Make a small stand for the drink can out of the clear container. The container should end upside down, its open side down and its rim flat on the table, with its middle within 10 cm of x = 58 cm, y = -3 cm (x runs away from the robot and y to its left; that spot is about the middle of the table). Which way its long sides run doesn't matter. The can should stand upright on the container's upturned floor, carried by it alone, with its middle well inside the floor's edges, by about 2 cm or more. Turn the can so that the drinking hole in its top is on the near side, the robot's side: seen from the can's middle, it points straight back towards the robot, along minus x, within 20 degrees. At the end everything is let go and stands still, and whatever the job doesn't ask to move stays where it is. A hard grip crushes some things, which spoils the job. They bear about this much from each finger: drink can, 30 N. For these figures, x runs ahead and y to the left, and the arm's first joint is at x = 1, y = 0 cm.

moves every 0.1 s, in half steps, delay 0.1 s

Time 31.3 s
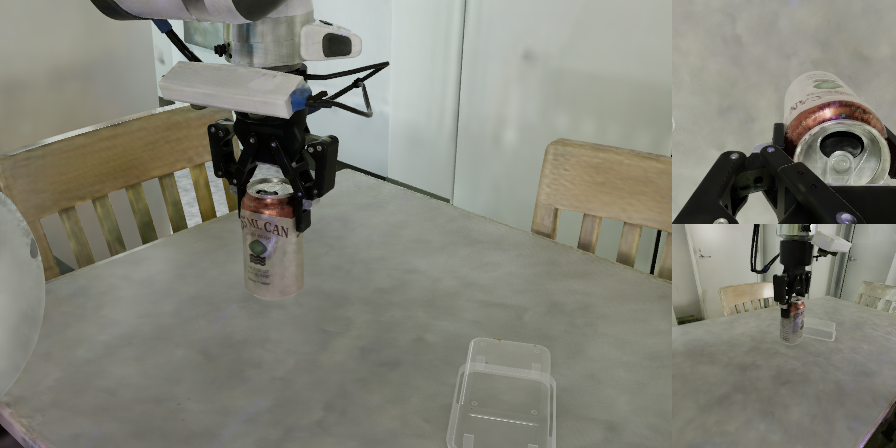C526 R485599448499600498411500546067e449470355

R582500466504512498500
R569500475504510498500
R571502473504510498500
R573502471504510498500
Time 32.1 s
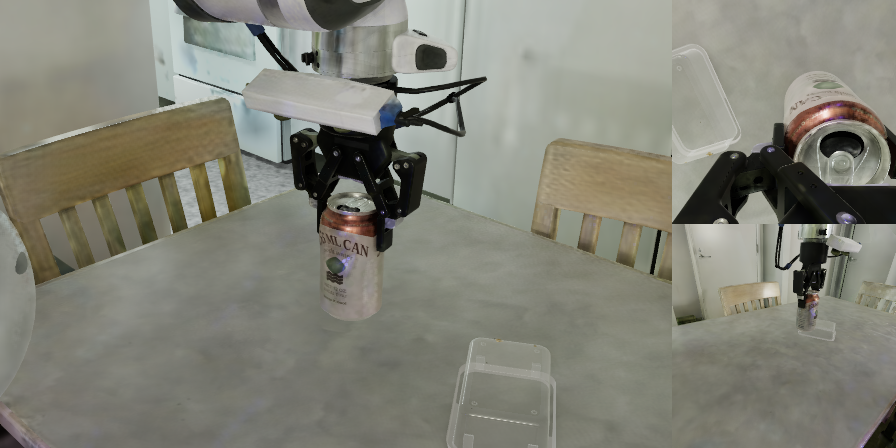C526 R506599437499600499417500555067e454470352

R585502471502512496500
R572502479502508496500
R580504480502510496500
R584504481502510496500
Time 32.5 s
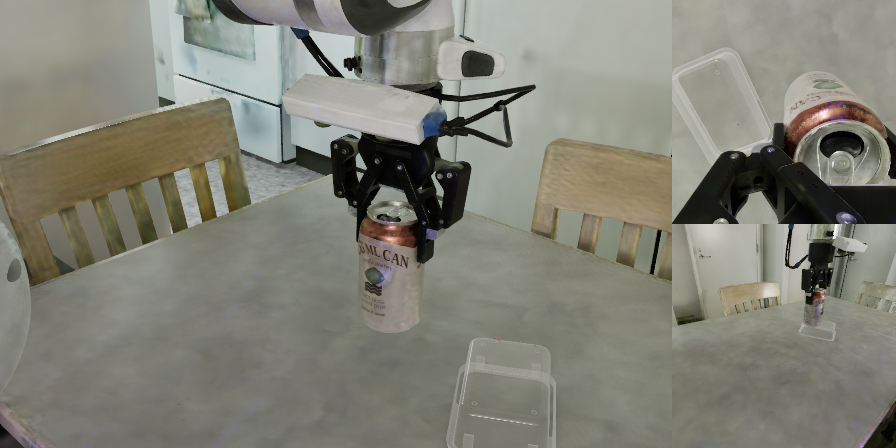C526 R516599431498600499420499559067e456470351

R597504478502510496500
R584506486502508496500
R588512485500510496500
R586518487498510496500
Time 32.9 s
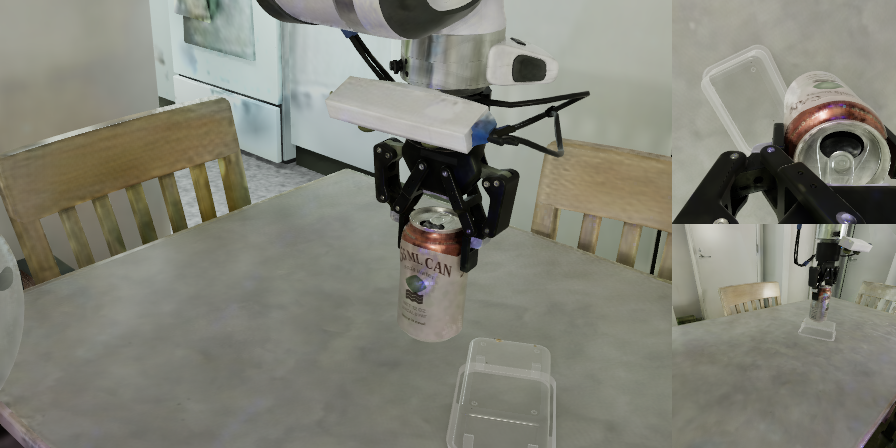C526 R526598426498600501423498563067e458470351

R586522487498510496500
R575520494498508496500
R567526497498506498500
R558528502
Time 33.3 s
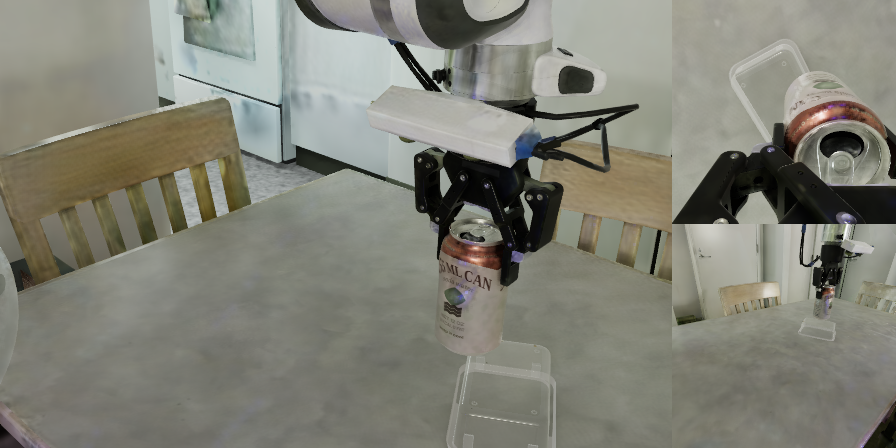C526 R534599422499600500426499567067e461471352

R552530503498504496500
R550530503
R544526504
R539524508
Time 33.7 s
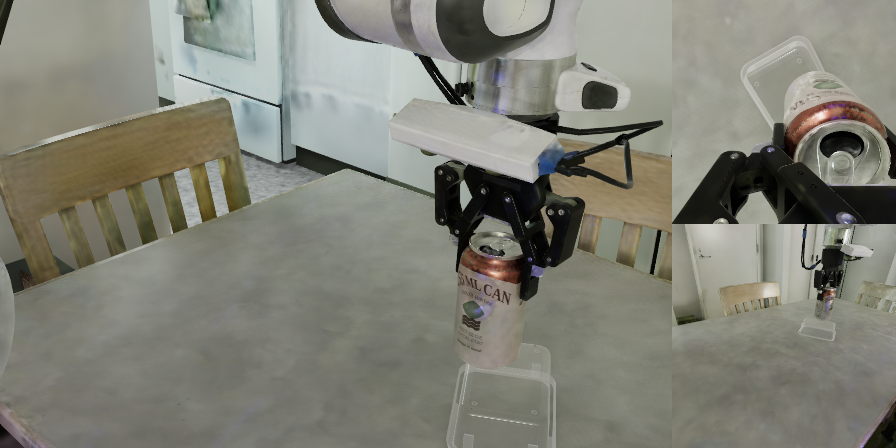C526 R538602420498600500427498568067e463473354

R535526512
R533528513
R533526513501502494500
R533526513501502494500
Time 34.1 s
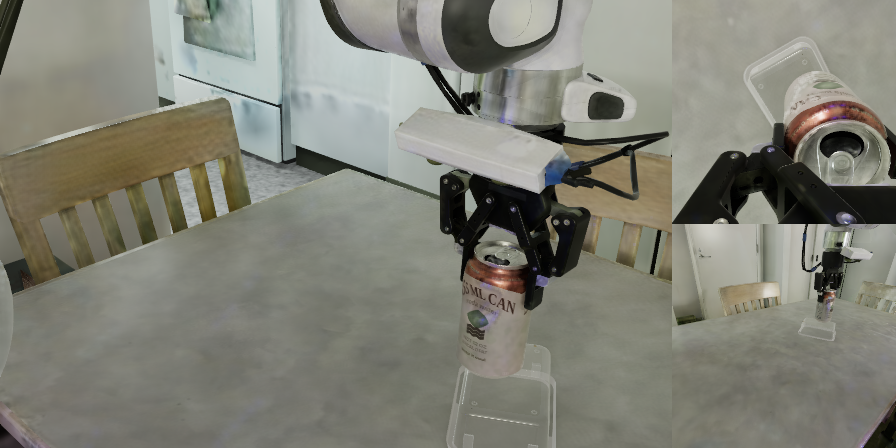C526 R538604420497600499427498568067e464474355

R533524515501502494500
R533520515503500492500
R531518515503500492500
R531514515503500492500
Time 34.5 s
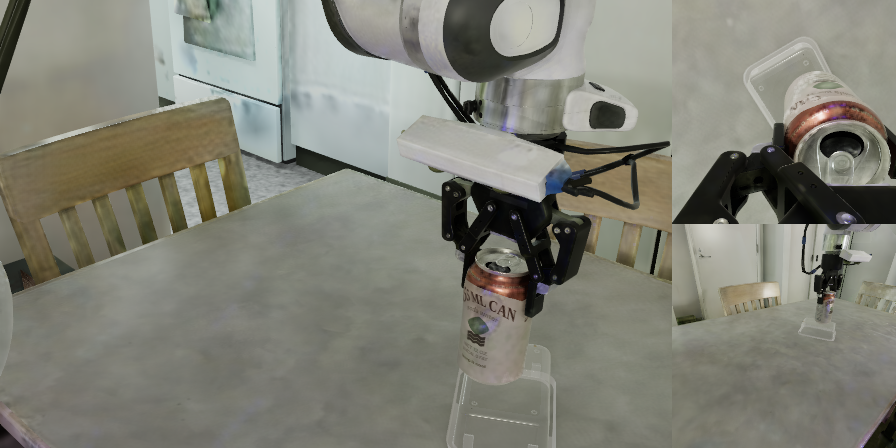C526 R539605420497600499427498569067e464474356

R529514515501500492500
R529512513501500492500
R527512513501500494500
R525512511
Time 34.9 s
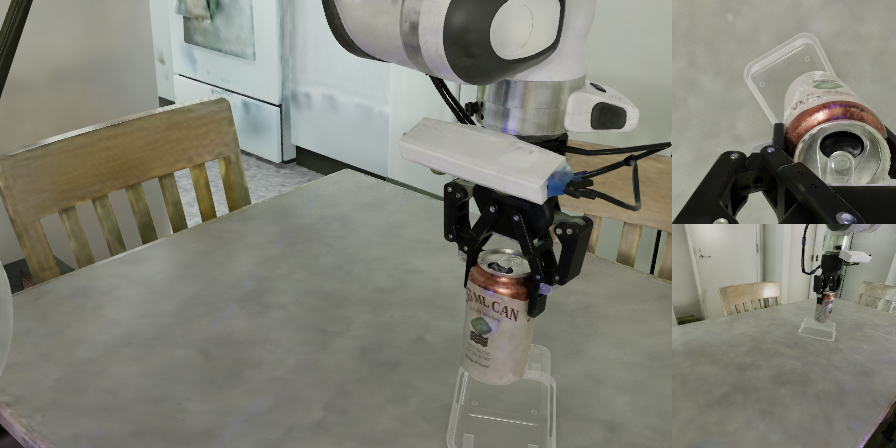C526 R540606420498600500427499569067e465475357

R519510508
R512506505
R504502502
hold
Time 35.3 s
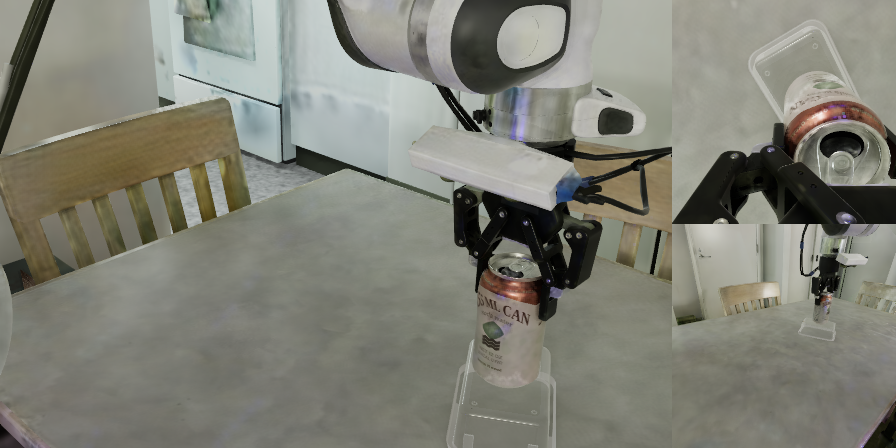C526 R542608421500600500427500569067e466476359

R498496500
R496494498
R496496498
R496496498
R496496498
R496496498
R494496497
R494496497
R496496498
R494496497
R494498497
R494500495
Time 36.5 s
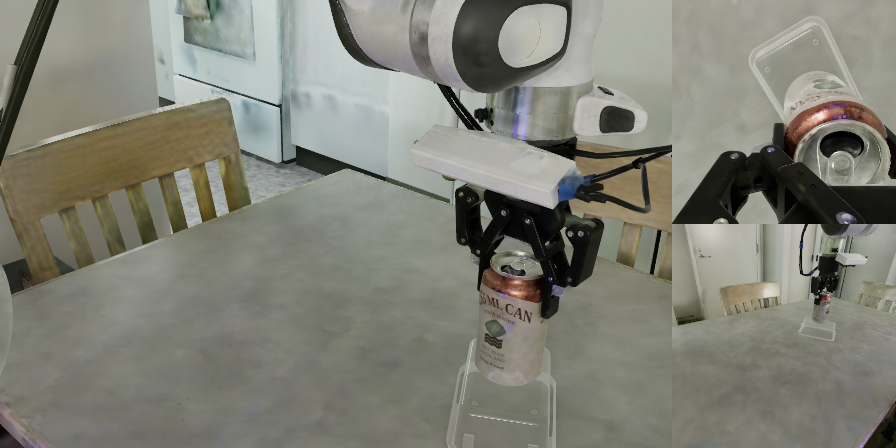C526 R543607422500600500427500569067e466476359

R494500495
R494502495
R494500495
R496500498
